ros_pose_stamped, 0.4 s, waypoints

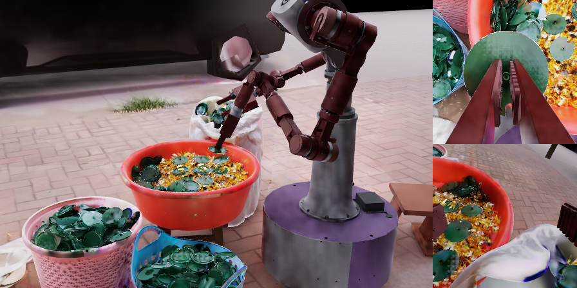R 272 -411 638, 92 0 -39, 12 -95 28, 92. L 341 62 627, 41 -11 -90, -24 -97 1, 6. Camera 541 1834 1284, -10 -93 -34, -99 11 0
right_pose: {position: {x: 0.2723, y: -0.4115, z: 0.6385}, orientation: {x: 0.824, y: 0.128, z: 0.546, w: 0.082}}
right_gripper: {position: 0.0920}
left_pose: {position: {x: 0.3409, y: 0.0619, z: 0.6268}, orientation: {x: 0.969, y: -0.118, z: 0.217, w: 0.030}}
left_gripper: {position: 0.0057}

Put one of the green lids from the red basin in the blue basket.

right_pose: {position: {x: 0.2734, y: -0.4109, z: 0.6405}, orientation: {x: 0.824, y: 0.129, z: 0.546, w: 0.083}}
left_pose: {position: {x: 0.3449, y: 0.0754, z: 0.6399}, orientation: {x: 0.971, y: -0.106, z: 0.214, w: 0.026}}
left_gripper: {position: 0.0000}
